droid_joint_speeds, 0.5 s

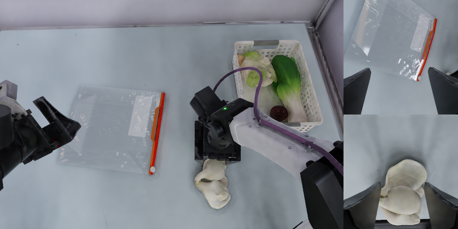R joints 31 98 61 -47 4 35, 243 -150 38, 14 -1 -99, -8 -100 0, 63. L joints -16 52 49 -36 -3 -38, 265 215 202, 76 -17 -62, 19 -86 47, 84. Camera -8 -25 809, 45 -2 -89, -4 -100 0

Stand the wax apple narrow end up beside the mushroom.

[0.00, -0.07, 0.13, -0.18, 0.00, 0.00, 0.25, 0.00, 0.00, 0.00, 0.00, 0.00, 0.00, 0.00]
